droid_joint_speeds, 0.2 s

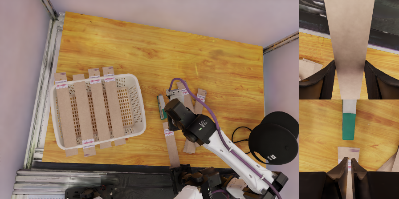R joints 42 114 94 -57 7 30, 303 -37 95, 25 6 -97, 21 -98 -1, 4. L joints -77 116 87 -61 10 94, 90 -69 54, -18 -6 -98, -15 99 -3, 43. Camera 302 198 827, 13 -19 -97, -2 -98 19

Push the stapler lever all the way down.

[0.00, -0.01, -0.01, 0.01, 0.00, 0.00, 0.95, -0.01, -0.01, -0.02, 0.02, -0.01, 0.00, 1.00]
